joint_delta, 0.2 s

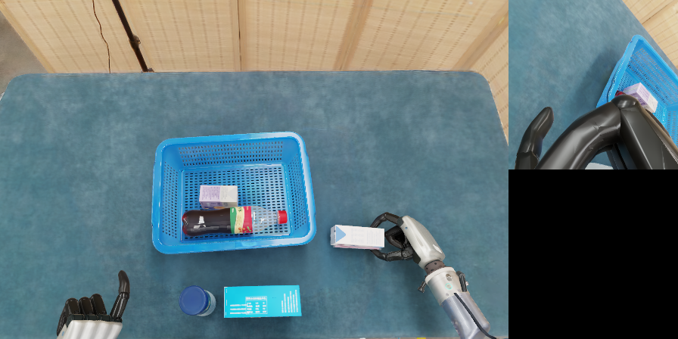R joints -6 -105 67 -72 -9 -17 -82, 385 -283 45, 12 95 -28, 99 -13 -1, 38, tips -33 90 113, -50 125 129, -45 78 79, -57 79 65, -69 78 49. L joints -3 -91 10 -87 122 103 81, 253 247 193, 76 -3 -65, 46 -69 56, 85, tips 19 77 133, 33 149 137, 36 77 86, 48 79 70, 62 79 57. Camera 214 -17 842, 39 1 -92, 2 -100 0

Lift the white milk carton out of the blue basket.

R504487505517501485496462t500500501 L500500500500500500500505t500500500i500499500
